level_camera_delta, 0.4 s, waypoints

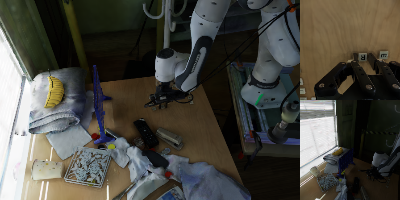R 66 1006 816, 0 100 0, -98 0 -20, 31. Camera 1020, 0 76 65, 100 0 0

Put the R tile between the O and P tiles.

R500500501500500500497
